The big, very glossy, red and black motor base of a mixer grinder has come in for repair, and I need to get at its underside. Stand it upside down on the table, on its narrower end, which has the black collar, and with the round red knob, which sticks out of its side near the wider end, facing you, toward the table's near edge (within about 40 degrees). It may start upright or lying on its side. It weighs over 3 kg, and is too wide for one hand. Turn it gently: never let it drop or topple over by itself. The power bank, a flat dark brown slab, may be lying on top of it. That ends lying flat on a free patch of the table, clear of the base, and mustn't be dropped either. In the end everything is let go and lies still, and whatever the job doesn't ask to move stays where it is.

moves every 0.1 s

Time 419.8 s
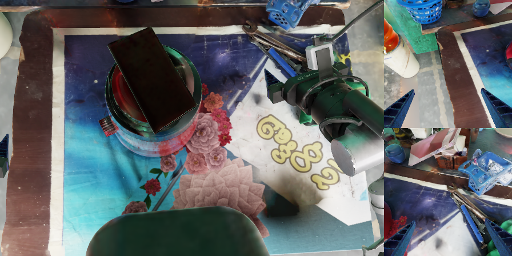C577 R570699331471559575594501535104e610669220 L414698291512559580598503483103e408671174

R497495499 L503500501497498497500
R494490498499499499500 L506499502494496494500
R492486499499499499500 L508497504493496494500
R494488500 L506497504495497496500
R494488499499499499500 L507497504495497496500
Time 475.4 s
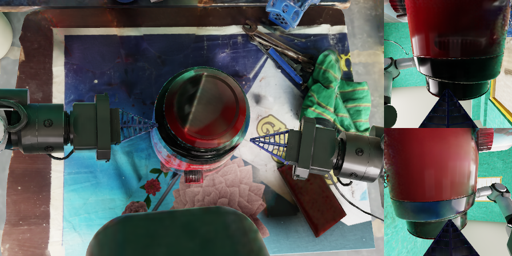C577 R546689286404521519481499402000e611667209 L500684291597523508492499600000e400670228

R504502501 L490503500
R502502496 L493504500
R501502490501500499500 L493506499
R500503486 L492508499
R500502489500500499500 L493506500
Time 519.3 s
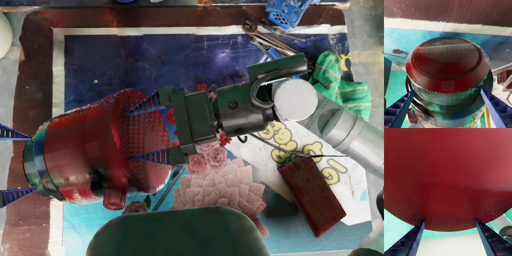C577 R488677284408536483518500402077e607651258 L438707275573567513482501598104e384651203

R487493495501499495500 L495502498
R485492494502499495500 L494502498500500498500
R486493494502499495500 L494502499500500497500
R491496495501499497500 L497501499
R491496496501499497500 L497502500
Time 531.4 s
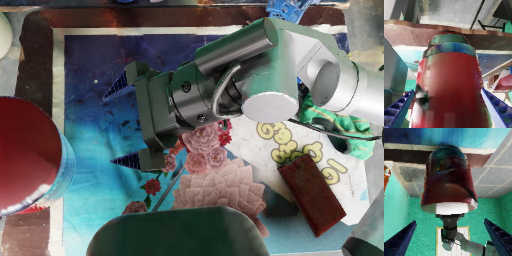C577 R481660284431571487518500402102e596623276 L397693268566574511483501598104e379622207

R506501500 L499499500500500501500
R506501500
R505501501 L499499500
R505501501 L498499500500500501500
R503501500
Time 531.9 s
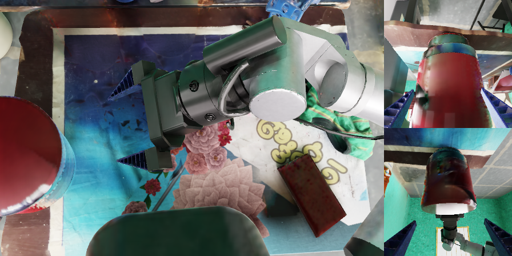C577 R484660284431571487518500402102e598623275 L396693268565575511483500598104e379621207

hold
hold
hold
hold
hold
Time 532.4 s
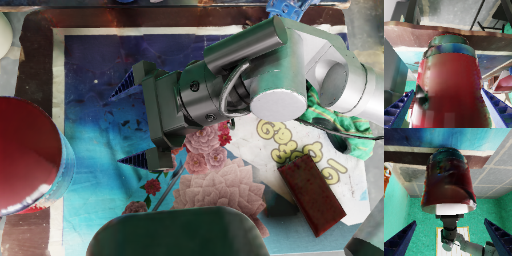C577 R484660284431571487518500402102e598623275 L396692268565575511483500598104e379621207

hold
hold
hold
hold
hold
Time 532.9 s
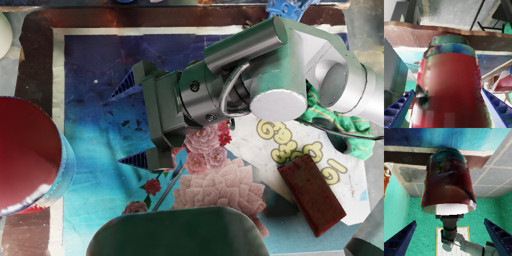C577 R484660284431571487518500402102e598623275 L396692268565575511483500598104e379621207

hold
hold
hold
hold
hold
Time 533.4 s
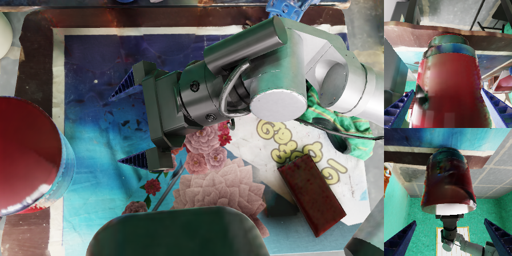C577 R484660284431571487518500402102e598623275 L396692268565575511483500598104e379621207

done
